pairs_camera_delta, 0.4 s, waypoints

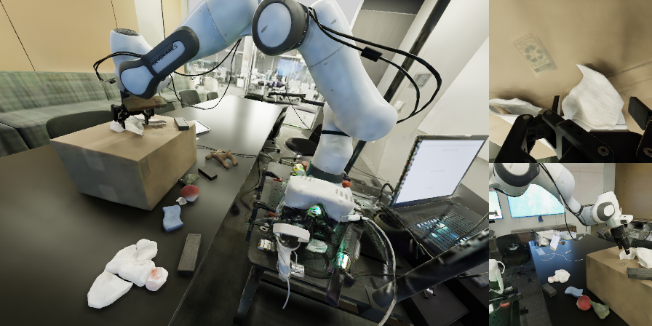R -479 -164 676, -39 64 66, -60 37 -71, 87. Camera 595, 15 -84 -53

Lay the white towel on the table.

position x=-21 y=+10 z=+13 rotation rx=-0.3 ry=-1.8 rz=+1.0 grip=+1
